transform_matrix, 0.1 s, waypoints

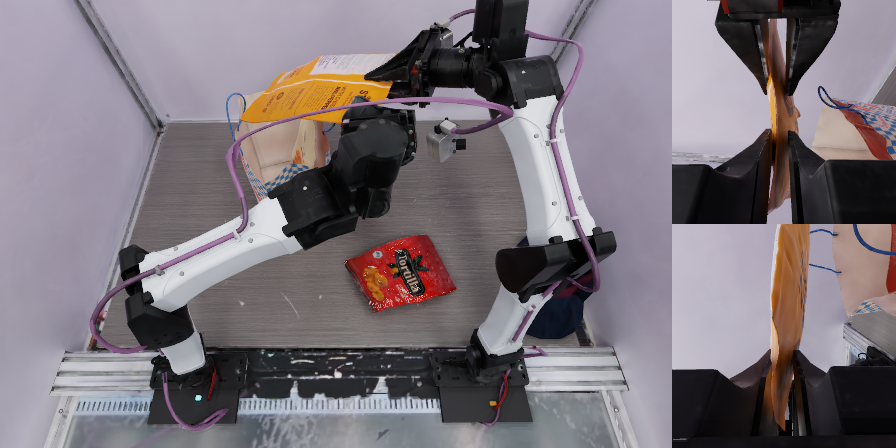R 383 -66 457, 39 89 -26, -8 -25 -97, 15. L 324 -45 456, 98 -20 -6, -11 -25 -96, 12. Camera -115 -6 855, 50 1 -87, -1 -100 -1
right matrix: 0.919 -0.075 0.386 0.383 -0.393 -0.247 0.886 -0.066 0.029 -0.966 -0.257 0.457; gripper: 0.015
left matrix: -0.176 -0.110 0.978 0.324 -0.948 -0.248 -0.198 -0.045 0.264 -0.963 -0.061 0.456; gripper: 0.012

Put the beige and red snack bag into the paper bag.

right matrix: 0.920 -0.075 0.384 0.381 -0.390 -0.246 0.887 -0.066 0.028 -0.966 -0.256 0.459; gripper: 0.013
left matrix: -0.184 -0.114 0.976 0.324 -0.950 -0.234 -0.207 -0.047 0.252 -0.966 -0.065 0.454; gripper: 0.008
